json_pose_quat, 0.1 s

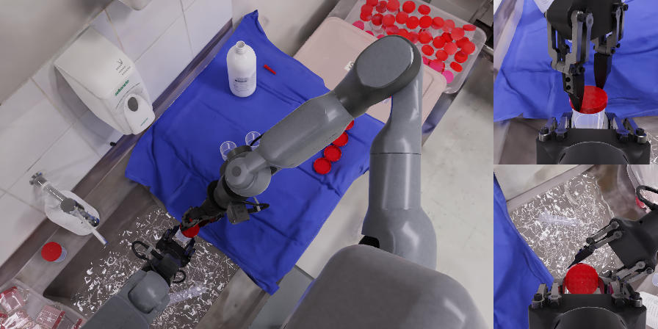R 407 -74 384, 27 45 -85, 46 72 52, 51. L 419 -59 350, 25 -62 -74, -95 -1 -31, 45. Camera 148 26 1498, 21 -28 -94, -80 -60 0
{"right": {"position": [0.407, -0.074, 0.384], "rotation": [0.070, 0.267, 0.925, 0.261], "gripper": 0.051}, "left": {"position": [0.419, -0.059, 0.350], "rotation": [0.123, 0.626, -0.692, 0.337], "gripper": 0.045}}

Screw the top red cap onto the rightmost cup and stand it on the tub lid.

{"right": {"position": [0.408, -0.075, 0.383], "rotation": [0.037, 0.378, 0.886, 0.267], "gripper": 0.010}, "left": {"position": [0.419, -0.061, 0.351], "rotation": [0.125, 0.625, -0.692, 0.338], "gripper": 0.042}}
